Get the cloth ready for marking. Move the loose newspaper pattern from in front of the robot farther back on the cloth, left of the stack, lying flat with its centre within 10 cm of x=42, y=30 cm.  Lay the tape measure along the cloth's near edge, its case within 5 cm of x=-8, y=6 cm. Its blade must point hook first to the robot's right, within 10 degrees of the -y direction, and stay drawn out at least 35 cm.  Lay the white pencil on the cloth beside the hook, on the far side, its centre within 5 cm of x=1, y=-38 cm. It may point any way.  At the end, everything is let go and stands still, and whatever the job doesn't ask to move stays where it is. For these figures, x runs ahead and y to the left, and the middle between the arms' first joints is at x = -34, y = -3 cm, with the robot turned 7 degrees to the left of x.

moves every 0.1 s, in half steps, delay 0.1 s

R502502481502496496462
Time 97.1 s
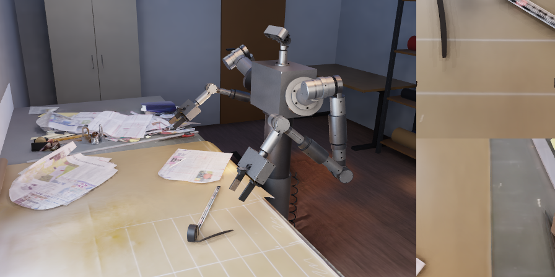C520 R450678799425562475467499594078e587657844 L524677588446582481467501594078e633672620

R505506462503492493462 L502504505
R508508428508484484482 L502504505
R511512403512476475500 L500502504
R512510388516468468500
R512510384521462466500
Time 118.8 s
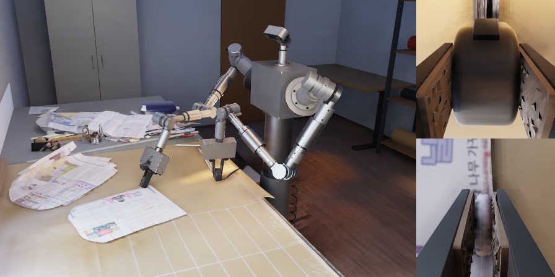C520 R426705663460587471442501581008e502648763 L510700687495598517598501522029e572668621

R500500500500500500540 L500500500500500500521
R500498500500500500540 L500498500500500500521
R500482500500500500526 L500478500500500500507
R500468500 L500456500
R504438506 L502422487
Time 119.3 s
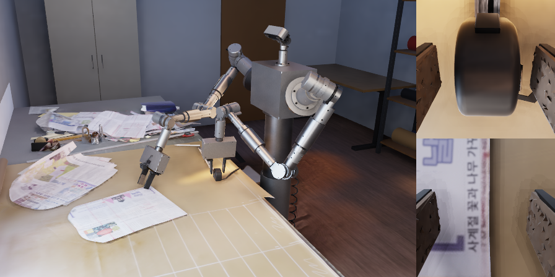C520 R426702663460587471442501582049e503648764 L510696686496599516598501522050e570668621

R506416514 L506396474
R516428530 L511414445
R524444547 L514440420
R520468541 L513466433
R515484529 L508480455
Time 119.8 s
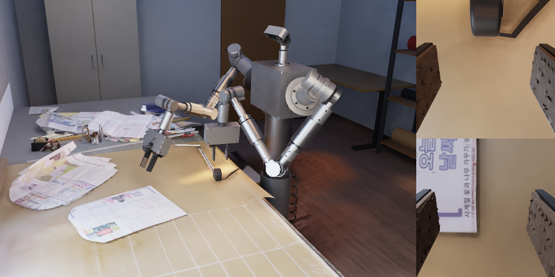C520 R429686670459587471442501582049e504651766 L513677674495599517598501522050e565665620

R507494512 L503490479
L500498496
hold
hold
hold
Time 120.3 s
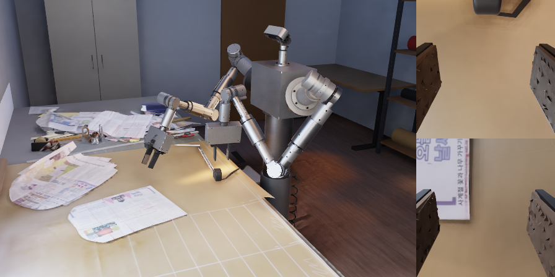C520 R430684673459587471442501582049e505652767 L513675670495598517598501522050e565665618

hold
hold
hold
hold
hold
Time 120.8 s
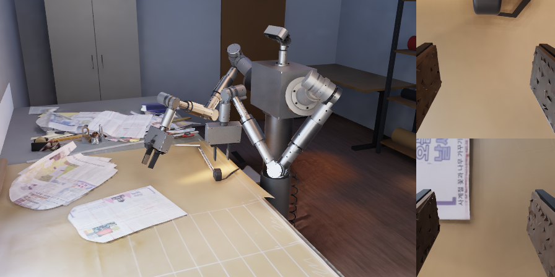C520 R430684673459587471442501582049e505652767 L513675670495598517598501522050e565665618

hold
hold
hold
hold
hold
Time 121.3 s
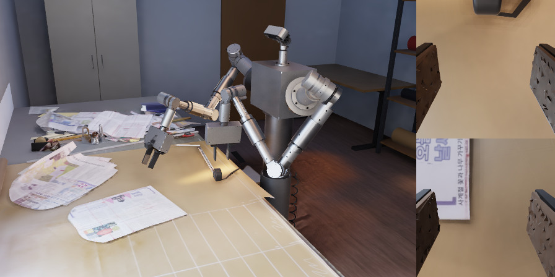C520 R430684673459587471442501582049e505652767 L513675670495598517598501522050e565665618

done
